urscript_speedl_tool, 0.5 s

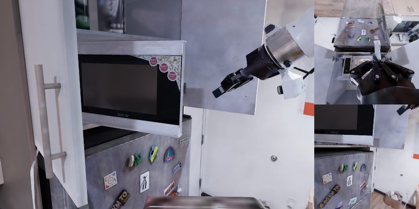R 168 91 606, -61 60 53, -66 0 -75, 0. Camera 243, 0 20 98, 100 0 0

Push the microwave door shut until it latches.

speedl(in_tool([0.007, 0.057, -0.010, 0.01, -0.01, 0.01]), a=5)
rq_move(255)
